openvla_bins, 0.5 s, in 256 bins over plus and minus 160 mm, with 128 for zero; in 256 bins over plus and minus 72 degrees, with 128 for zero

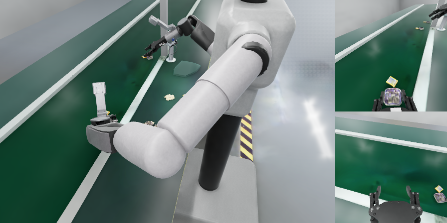R -119 -340 1153, -82 41 40, 2 -68 74, 70. L -273 27 891, -27 -11 96, 96 -13 25, 49. Camera 663, 0 -74 -67

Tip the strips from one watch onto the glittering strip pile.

128 128 128 128 128 128 255 113 149 153 130 128 120 141
